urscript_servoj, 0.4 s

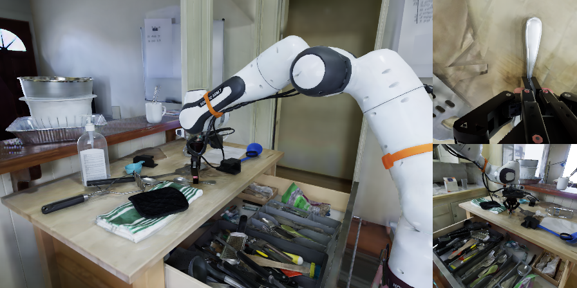R joints -3 34 1 -90 -1 125 -42, 701 -28 13, 1 0 -100, -65 76 -1, 7. Camera 26 629 430, 63 -73 -28, -75 -66 1
servoj([-0.0548, 0.5944, 0.0164, -1.5626, -0.0164, 2.1745, -0.7379])
rq_move(236)

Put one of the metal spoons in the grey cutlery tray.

servoj([-0.0602, 0.5728, 0.0092, -1.4803, -0.0113, 2.0599, -0.7484])
rq_move(254)
